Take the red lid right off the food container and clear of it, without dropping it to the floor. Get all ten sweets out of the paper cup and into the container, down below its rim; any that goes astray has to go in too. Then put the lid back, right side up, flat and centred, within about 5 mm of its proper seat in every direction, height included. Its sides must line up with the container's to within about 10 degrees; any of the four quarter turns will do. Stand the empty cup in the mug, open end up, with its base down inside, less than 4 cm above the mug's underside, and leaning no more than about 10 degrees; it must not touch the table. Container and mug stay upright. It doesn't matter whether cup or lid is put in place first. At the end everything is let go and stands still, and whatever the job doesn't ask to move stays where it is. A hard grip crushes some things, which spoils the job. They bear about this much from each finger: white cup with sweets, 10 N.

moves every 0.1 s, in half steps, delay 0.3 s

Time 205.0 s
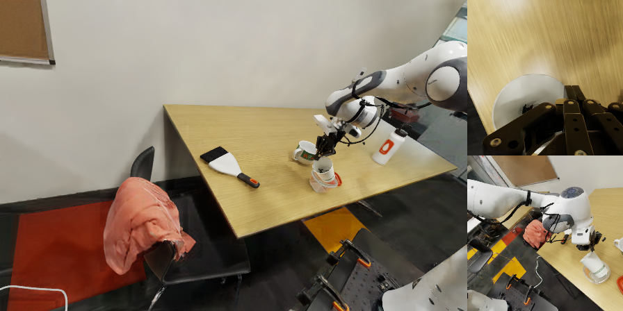C535 R637632477490599495482503598003e637504378

R610476491498510464497
R604516490497510470497
R594544492496508476497
R568552495497506482497
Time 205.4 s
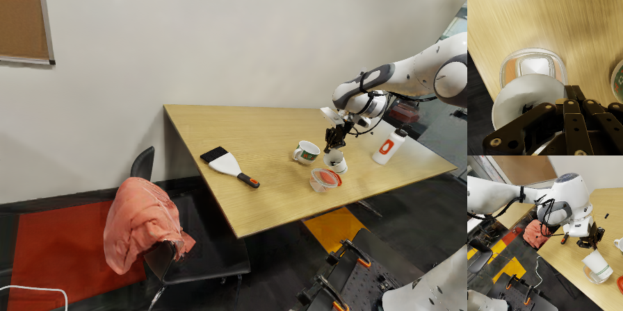C535 R648623479503600497484503599003e637502376

R550548498500504486497
R531526501500502490497
R517504503501502492497
R509490505
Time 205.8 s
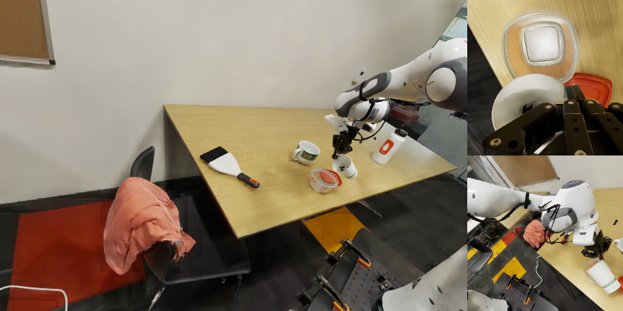C535 R659631477510599495487506599003e637505378

R507486505
R508486501
R508488499
R510488496
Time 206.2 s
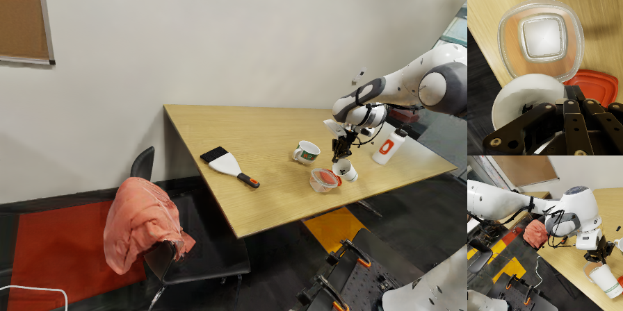C535 R660633478511599495487507599003e636507380

R508490497
R503492495
R499494494
R497494494
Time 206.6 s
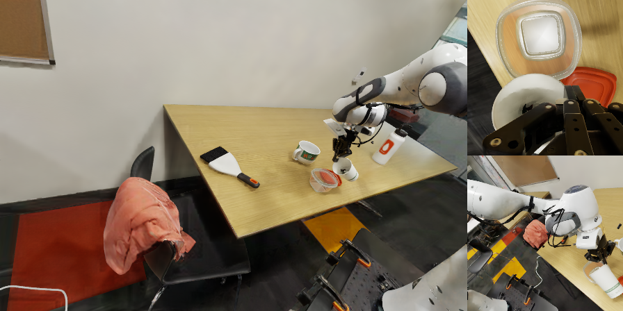C535 R661632479513599495488506599003e636507380

R495496495
R497496492
R499498492
R501498492
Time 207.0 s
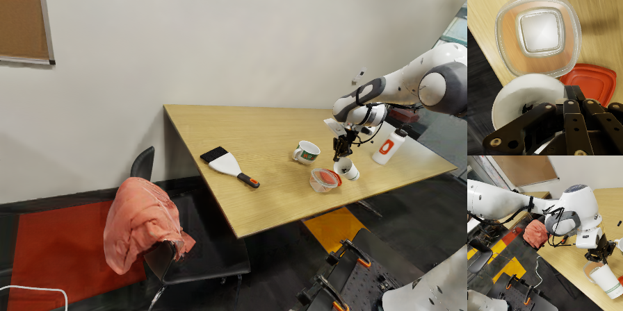C535 R661632479514599495488506599003e636507380

R501498492
R501500492
R499500494
R499500496
hold
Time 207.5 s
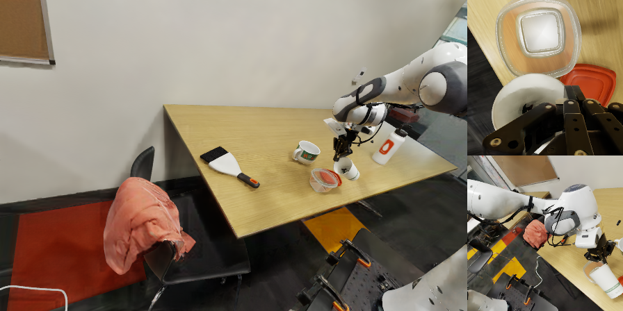C535 R661632478513599495489506599003e636507379

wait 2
R496504503501500494497
R497508505502502486497
R492516503503506461497
R489526506506512440497
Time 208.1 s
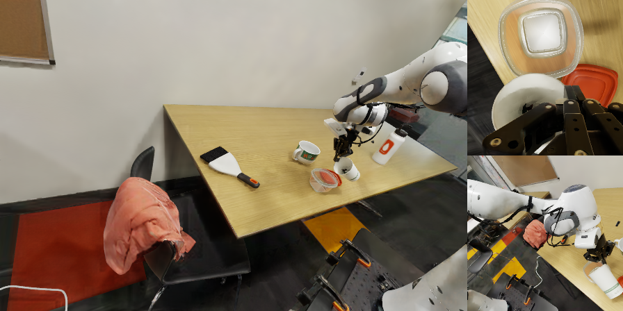C535 R661632478514599495488507599003e634506379

R485534507509514423497
R482542511512514413497
R489536520510512417497
R495530531512510425497
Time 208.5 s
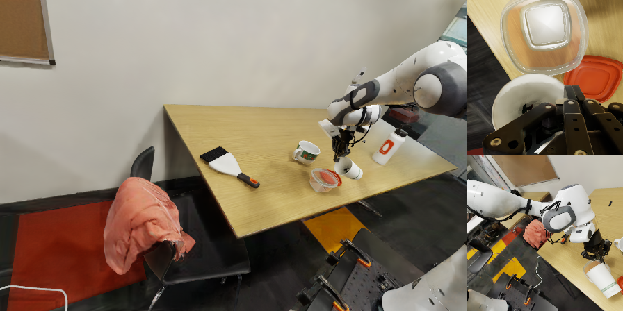C535 R660631476530595495493508599003e628509377

R502522538512508437497
R507516539509506446497
R504512536508504452497
R499512533506504454497
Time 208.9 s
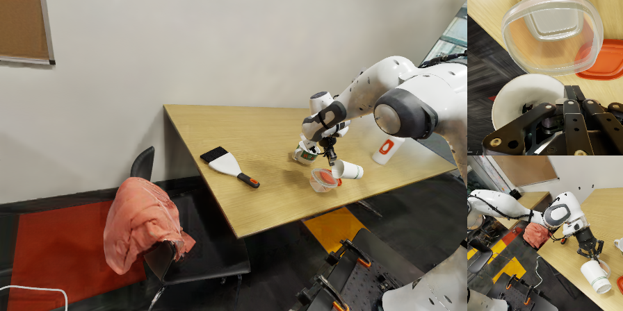C535 R656636473565576494504505600003e609523374

R495514529505502457497
R491516528505502459497
R491518528504500467497
R492520526504498473497
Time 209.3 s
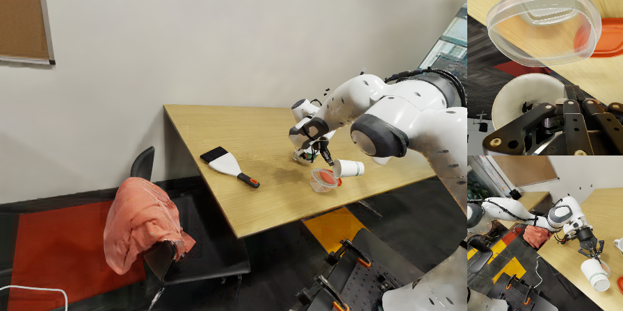C535 R657635474579560492509501600003e603535375

R494520523501498482497
R495520521500498488497
R495518519501496494497
R495520517
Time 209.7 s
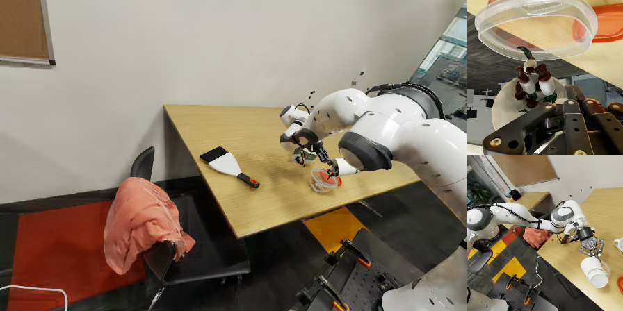C535 R656635475587549492511498599003e601544375

R494522515
R496522513
R497518509
R499514506
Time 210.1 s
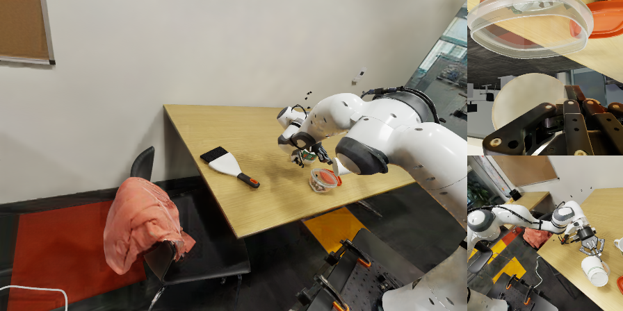C535 R656636476588547493510497599003e601547376

R500508502
hold
hold
R497500496
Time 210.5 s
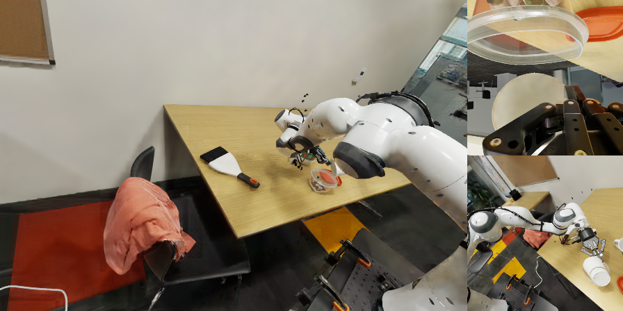C535 R656638478589545494508497600003e601549376

R495500497
R497500494
R497500494
R497500494
R497500494
R497498496
R499498496
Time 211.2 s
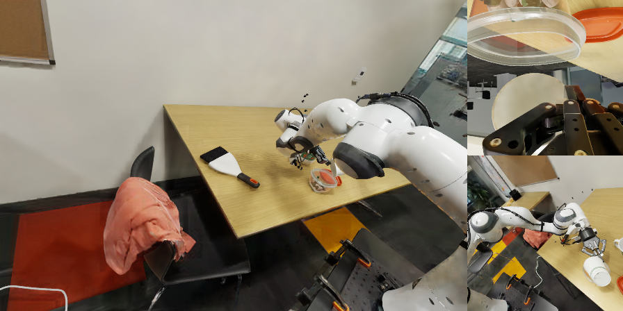C535 R656638478589546494508497600003e601550376

R499498496
R501500496
R501502494
R501502494
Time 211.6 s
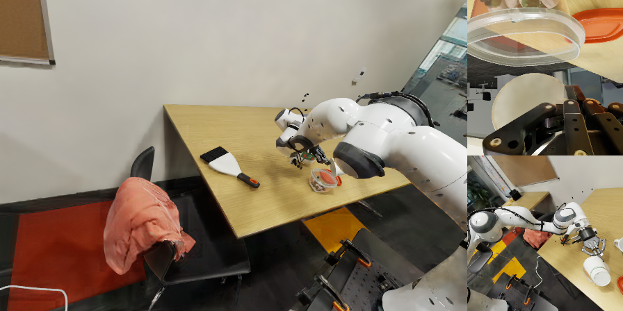C535 R656638478588546494509497600003e601549376

R501502496
hold
hold
hold
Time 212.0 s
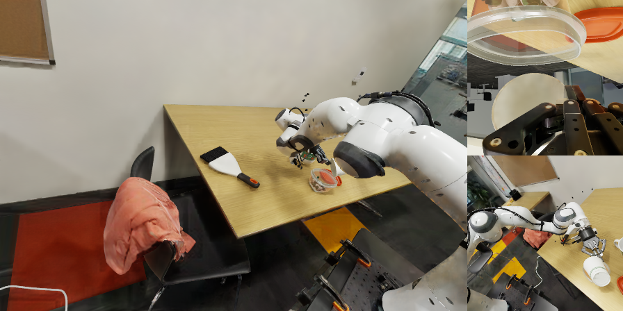C535 R656638478588547493509497600003e601549376

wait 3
R499488508502502512497
R497476517506504523497
R495452552515508550497
R492428585523510573497
R494414623527514589497
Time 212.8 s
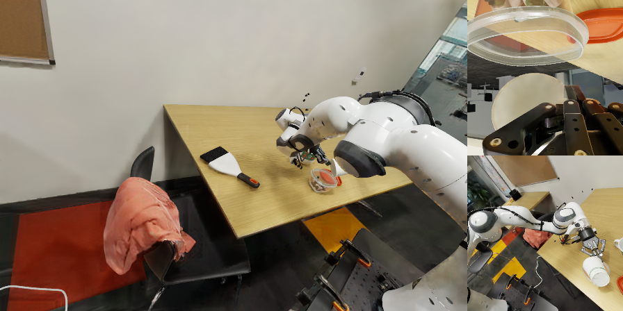C535 R655637477587549493510496599003e603546377

R495410647529514597497
R488422666529514599497
R480436682531512598497
R477456674531512596497
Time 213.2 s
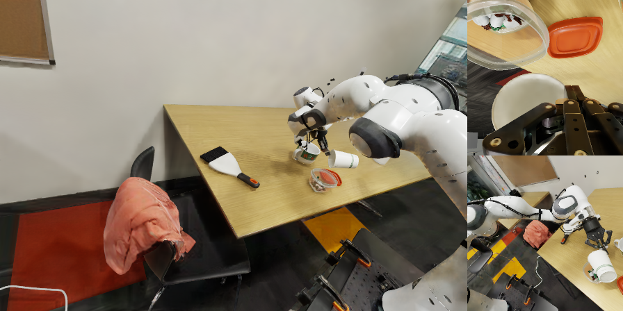C535 R654627491562578496520490598003e613534382

R479476660532512594497
R486498618525510575497
R490514583520508557497
R491524552512504533497
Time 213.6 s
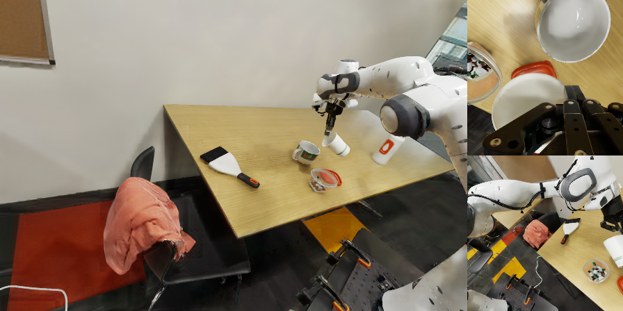C535 R651615515514599507534489593003e634527391

R487532533507500515497
R490534522
R495536517
R503536516
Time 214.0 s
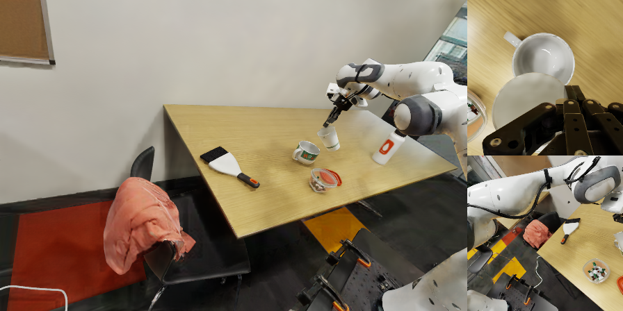C535 R650612523489598514540491591003e646529395

R509536515
R510534512
R510528510
R509516507
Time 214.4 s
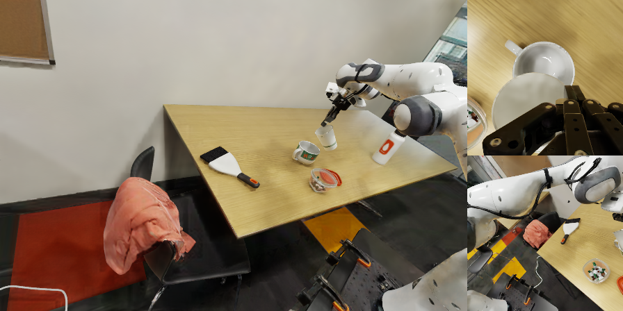C535 R648613524488598515540491591003e647530395

R507504505
R502494502
R500492498
R499494494
